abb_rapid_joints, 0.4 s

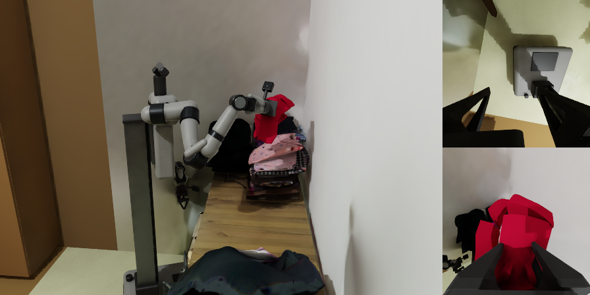R joints -5 51 50 -135 63 66 -47, 502 -259 481, 68 68 -28, 70 -71 -2, 37. L joints 49 26 5 -112 10 55 -2, 154 247 -221, 6 -1 -100, 0 -100 1, 89. Torso joints 700. Base. Camera -153 -1857 919, 24 91 -34, 97 -25 0
T_ROB_R: MoveAbsJ [-4.6,51.1,50.1,-134.9,62.7,65.8,-47.0], vmax, fine, tool0;
T_ROB_R: g_MoveTo 36.6;
T_ROB_L: MoveAbsJ [48.7,26.3,4.7,-112.0,10.2,54.8,-1.5], vmax, fine, tool0;
T_ROB_L: g_MoveTo 89.3;
Set_torso [699.5];
Set_base [0.0,0.0,0.0];

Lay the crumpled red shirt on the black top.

T_ROB_R: MoveAbsJ [-15.8,47.3,27.1,-133.6,60.6,59.9,-39.8], vmax, fine, tool0;
T_ROB_R: g_MoveTo 0.0;
